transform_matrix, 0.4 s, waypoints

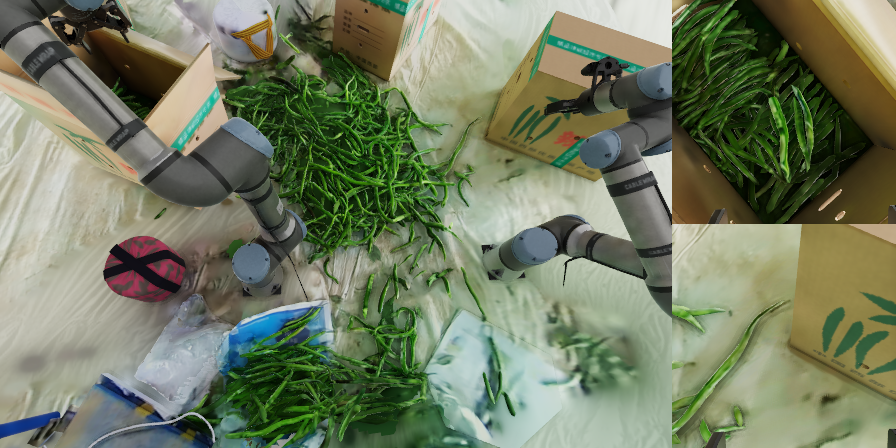R 368 -517 401, 47 -1 -88, 0 -100 1, 87. L 476 734 574, 18 8 -98, 39 -92 0, 87. Camera -261 245 1196, 35 -6 -93, -7 -100 4
right matrix: 0.884 0.004 0.468 0.368 0.010 -1.000 -0.010 -0.517 0.468 0.014 -0.884 0.401; gripper: 0.087
left matrix: 0.901 0.393 0.181 0.476 0.385 -0.919 0.078 0.734 0.197 0.000 -0.980 0.574; gripper: 0.087

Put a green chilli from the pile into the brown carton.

left matrix: 0.901 0.393 0.186 0.474 0.385 -0.920 0.078 0.731 0.201 0.001 -0.980 0.587
